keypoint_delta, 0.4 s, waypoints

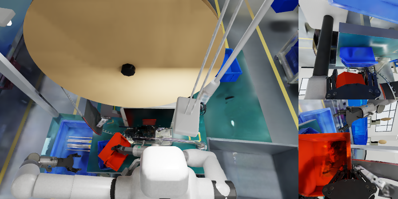R -212 1037 248, -90 39 18, -37 -91 17, 7. L -436 1165 198, 69 72 10, -20 6 98, 72. Camera 1550, -1 88 47, 100 1 0

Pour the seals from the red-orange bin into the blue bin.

R522508506506512488512532501 L500500500499500505501500496
